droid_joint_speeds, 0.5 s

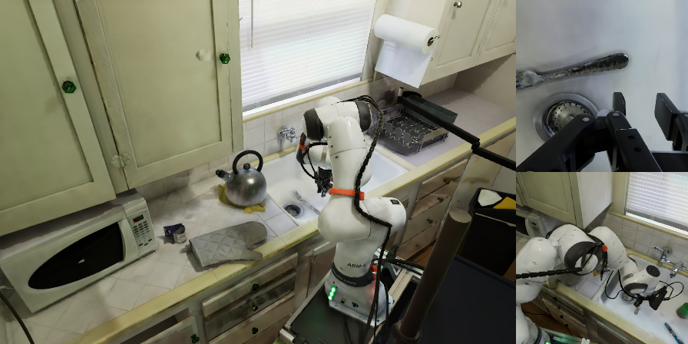R joints -37 46 -13 -110 23 152 -133, 381 -465 -34, 0 2 -100, -91 41 1, 33. Camera -250 738 1105, 52 -60 -61, -76 -66 0

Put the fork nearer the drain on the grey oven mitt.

[0.03, -0.01, -0.02, -0.01, 0.03, 0.01, -0.02, 0.63]
